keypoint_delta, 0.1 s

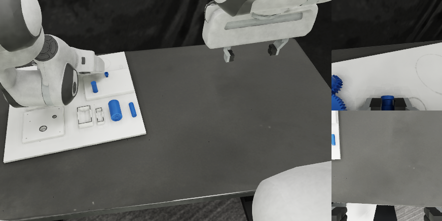R 168 379 490, 2 100 2, 98 -2 19, 78. L -299 677 784, 0 79 62, 100 0 1, 12. Camera 700, 0 75 66, 100 0 0

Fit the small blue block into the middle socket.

L500497499496499500505500500
